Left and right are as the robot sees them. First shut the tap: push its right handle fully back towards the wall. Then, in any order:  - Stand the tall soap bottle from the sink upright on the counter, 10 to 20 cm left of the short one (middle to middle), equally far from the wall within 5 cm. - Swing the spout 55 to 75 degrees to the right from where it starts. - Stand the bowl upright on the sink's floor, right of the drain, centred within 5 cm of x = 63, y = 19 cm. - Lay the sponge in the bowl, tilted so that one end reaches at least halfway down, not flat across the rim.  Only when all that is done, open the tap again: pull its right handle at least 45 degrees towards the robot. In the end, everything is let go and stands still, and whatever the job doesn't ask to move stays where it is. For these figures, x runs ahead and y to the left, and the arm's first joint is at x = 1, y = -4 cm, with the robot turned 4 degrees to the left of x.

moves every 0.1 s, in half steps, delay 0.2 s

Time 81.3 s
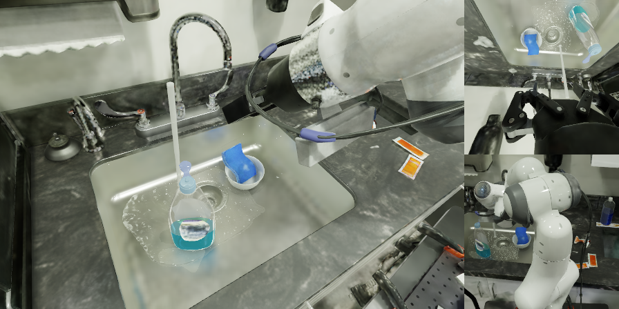C545 R509569339459572555420501440089e630465282

R441538387537484537500
R438538405535482536500
R445532434528484530500
R455526454520488523500
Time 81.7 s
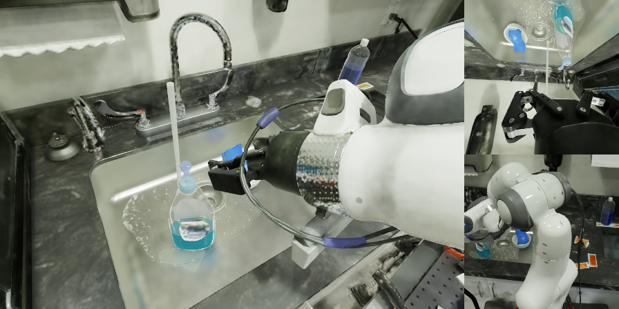C545 R502574319444553564425501433089e626465279

R467516477510492516500
R478508493507496511500
R483500499504498508500
R484498500502498507500
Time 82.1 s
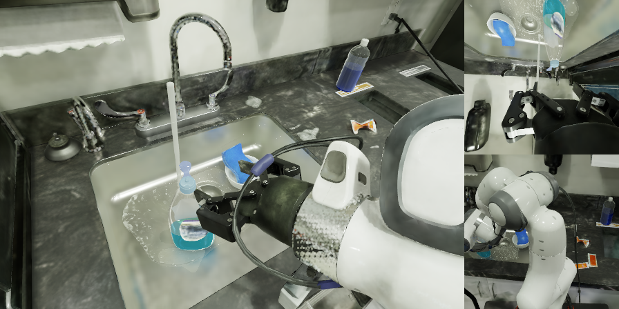C545 R499577313437543565429502430089e621467277

R484500498502498507500
R484500498501498506500
R486502499
R487504500
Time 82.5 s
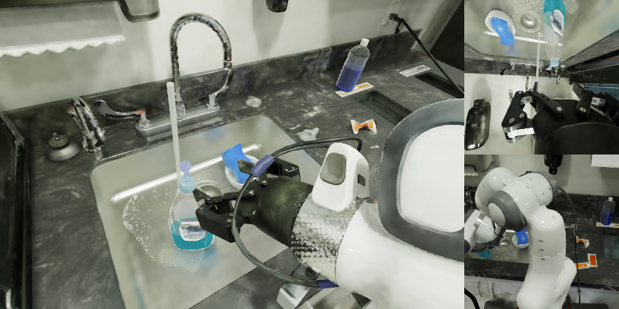C545 R498577313437542565429501430089e620467277

R489502501
R493502502
R496500502
hold
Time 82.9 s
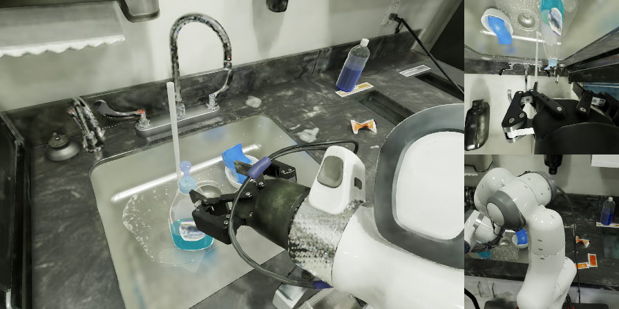C545 R497577313436541565429500429089e619467276

hold
hold
hold
hold
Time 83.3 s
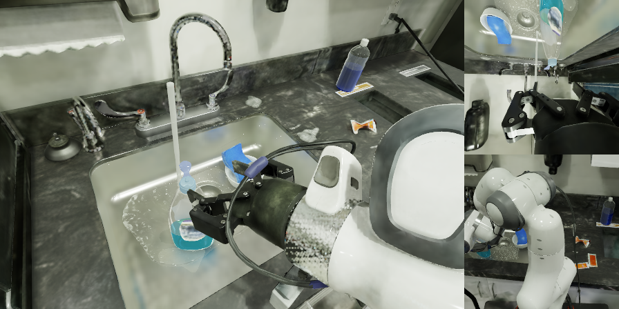C545 R496577313436541565429500430089e619467276

hold
R496514505500500500482
R489530511500500500482
R477556523500500500484
R465578531500500500494
